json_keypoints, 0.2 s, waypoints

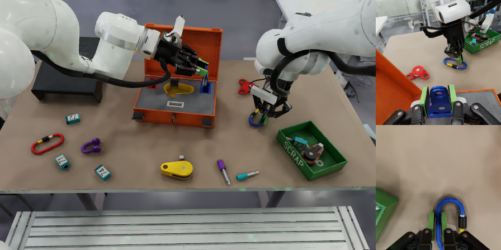R 503 -266 16, -20 17 -97, 65 76 0, 8. L 612 -66 142, -14 -91 -38, -99 14 2, 30. Camera -135 12 713, 66 -3 -75, -2 -100 2
{"right": {"points": [526.3, -286.2, 132.3, 493.6, -276.8, 16.4, 511.5, -255.8, 16.3]}, "left": {"points": [627.9, 43.5, 188.1, 586.7, -62.6, 142.5, 636.6, -69.6, 141.5]}}

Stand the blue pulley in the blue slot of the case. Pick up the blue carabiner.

{"right": {"points": [526.2, -286.5, 132.3, 496.7, -273.5, 16.3, 509.6, -258.2, 16.5]}, "left": {"points": [631.4, 41.7, 185.6, 605.7, -66.8, 140.2, 625.5, -69.6, 139.9]}}
